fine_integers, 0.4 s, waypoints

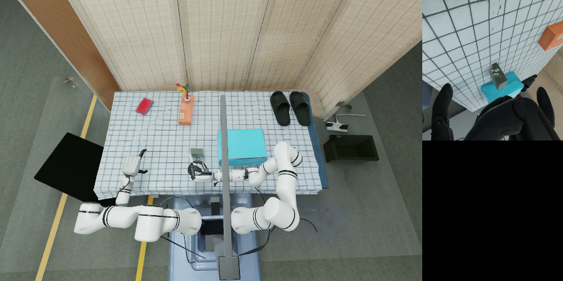R 278 105 260, 85 44 -30, -49 86 -13, 0, tips -18 97 106, -37 102 134, -34 81 86, -46 80 70, -60 81 55. L 319 373 152, 33 -69 -65, 88 -1 47, 102, tips 38 66 139, 46 159 140, 45 79 82, 56 80 66, 68 77 50. Camera -34 23 1276, 38 -1 -92, -3 -100 0
27781,10489,25965,-5719,17977,2327,0,-1758,9698,10630,-3695,10192,13432,-3385,8055,8605,-4641,8008,6988,-6019,8066,5549,31918,37329,15241,17745,14388,-2396,10194,3819,6632,13885,4588,15854,13956,4497,7880,8205,5577,7982,6551,6759,7741,4983

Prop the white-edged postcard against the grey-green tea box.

26955,16953,27492,-4033,20857,5857,0,-1760,9697,10634,-3693,10184,13427,-3385,8055,8605,-4641,8008,6988,-6019,8066,5549,31918,37329,15241,17745,14388,-2396,10200,3820,6620,13890,4588,15854,13956,4497,7880,8205,5577,7982,6551,6759,7741,4983
